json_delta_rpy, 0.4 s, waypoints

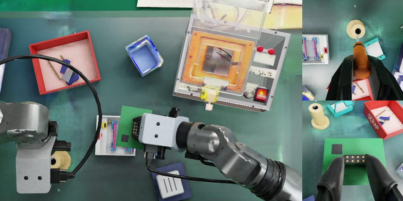R 226 2 127, 17 81 -57, 98 -16 7, 26. L 188 165 171, -20 9 -98, 1 100 9, 17. Camera 169 -15 859, 15 -2 -99, -1 -100 1

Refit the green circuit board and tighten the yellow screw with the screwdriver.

{"right": {"position": {"x": -10.9, "y": 41.6, "z": -79.1}, "rotation": {"roll": 3.9, "pitch": 11.1, "yaw": 9.1}, "grip": 0.00}, "left": {"position": {"x": 33.3, "y": -42.0, "z": -20.5}, "rotation": {"roll": -6.9, "pitch": -4.1, "yaw": 28.9}, "grip": 0.00}}
